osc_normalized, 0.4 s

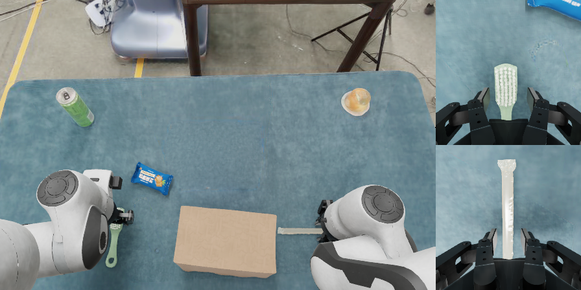R 346 -258 29, 0 -1 -100, -100 -1 0, 34. L 370 302 31, 0 0 -100, -2 -100 0, 52. Camera 230 30 864, 40 -1 -91, 0 -100 1

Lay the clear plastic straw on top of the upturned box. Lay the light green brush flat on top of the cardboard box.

[0.002, 0.000, -0.017, 0.000, 0.000, 0.000, 0.21, -0.004, 0.000, -0.019, 0.000, 0.000, 0.000, -0.21]
